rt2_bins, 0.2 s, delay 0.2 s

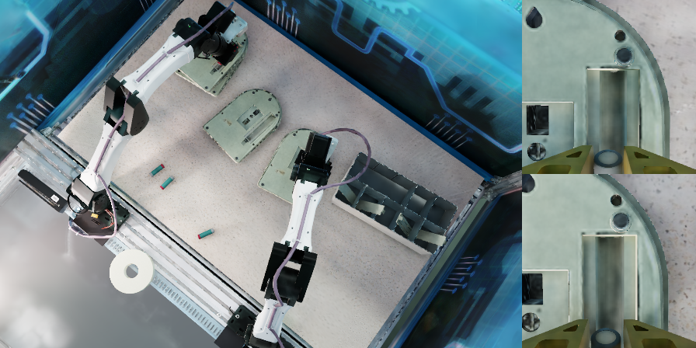R 471 -130 56, 40 7 -91, 19 -98 0, 13. L 582 277 96, 42 -2 -91, -5 -100 -1, 13. Camera 138 -195 1281, 17 13 -98, 62 -79 0

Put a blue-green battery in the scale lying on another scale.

0 128 128 128 128 128 128 255 128 128 128 128 128 128 255
